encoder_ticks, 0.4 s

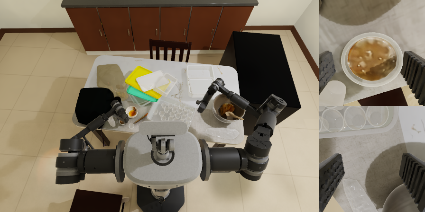R joints -34 53 24 -90 64 87 -13, 492 -318 151, 4 7 -100, 87 -49 0, 57. L joints -105 -73 141 -101 -23 97 -21, 450 314 36, -1 0 -100, -52 -85 0, 66. Camera -179 15 1399, 49 -1 -87, -2 -100 0
1659,2652,2323,1020,2780,3042,1896,57,851,1216,3652,901,1791,3154,1814,66

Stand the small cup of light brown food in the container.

1659,2652,2323,1020,2780,3042,1896,57,853,1214,3651,910,1791,3148,1817,50
